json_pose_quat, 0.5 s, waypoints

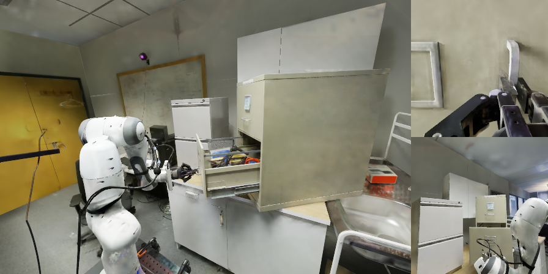R 529 7 220, 64 -77 0, -1 -1 -100, 11. Camera -180 -542 670, 81 54 -24, 54 -84 -6
{"arm": {"position": [0.529, 0.007, 0.220], "rotation": [0.237, -0.243, 0.663, -0.667], "gripper": 0.011}}

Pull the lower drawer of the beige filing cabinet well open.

{"arm": {"position": [0.513, 0.024, 0.217], "rotation": [0.249, -0.248, 0.661, -0.663], "gripper": 0.000}}
